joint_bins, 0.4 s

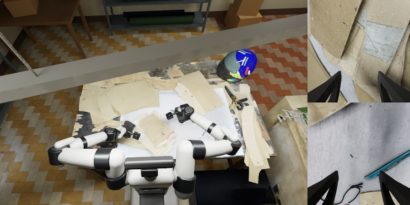R joints -36 64 -46 -124 -26 29 -82, 420 -217 77, 0 -2 -100, 97 23 -1, 58. L joints -61 74 -90 -127 -20 10 -22, 352 124 80, 38 -40 -83, -72 44 -54, 51. Camera -160 -24 1204, 54 0 -84, -4 -100 -2

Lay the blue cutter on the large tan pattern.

124 112 125 141 127 162 128 164 133 125 130 137 115 112 144 119
